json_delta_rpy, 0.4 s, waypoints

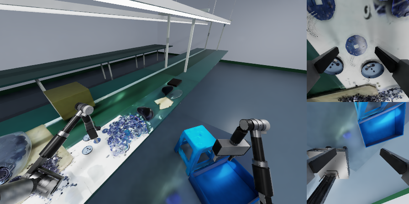R 452 -412 55, -2 -1 -100, 0 -100 1, 82. L 617 431 35, -1 0 -100, -80 -60 1, 68. Base. Camera 138 -1 700, 82 0 -58, 0 -100 0

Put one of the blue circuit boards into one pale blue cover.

{"right": {"position": {"x": 0.4, "y": 0.0, "z": 0.0}, "rotation": {"roll": 0.0, "pitch": -0.1, "yaw": 0.0}}, "left": {"position": {"x": 3.3, "y": 0.1, "z": -11.0}, "grip": 0.80}, "base": {"forward": -0.2, "left": 0.0, "turn_left": 0.1}}
